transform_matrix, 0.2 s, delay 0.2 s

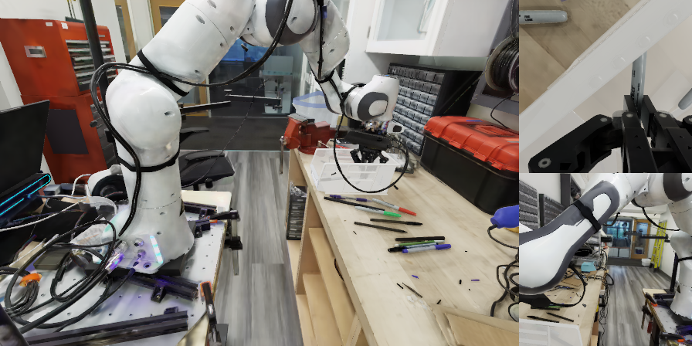R 631 336 49, 2 3 -100, -73 69 0, 11. Camera 209 -485 469, 3 89 -45, 100 -2 2
matrix: -0.685 -0.728 0.024 0.631 -0.728 0.686 0.025 0.336 -0.035 0.000 -0.999 0.049; gripper: 0.011

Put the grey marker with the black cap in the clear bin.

matrix: -0.665 -0.746 0.038 0.637 -0.744 0.666 0.053 0.338 -0.065 0.006 -0.998 0.034; gripper: 0.000
